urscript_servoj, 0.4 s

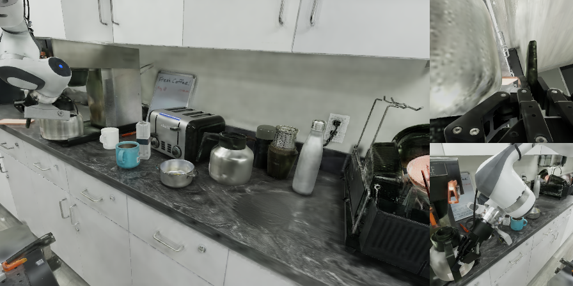R joints 28 26 34 -113 77 158 -100, 311 651 138, -16 77 -62, -98 -2 22, 15. Camera 121 -472 396, 74 57 -34, 63 -77 9
servoj([0.4970, 0.4539, 0.6000, -1.9692, 1.3460, 2.7526, -1.7467])
rq_move(213)

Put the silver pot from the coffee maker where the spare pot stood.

servoj([0.4251, 0.2619, 0.6434, -2.1552, 1.5454, 2.7368, -1.8350])
rq_move(254)
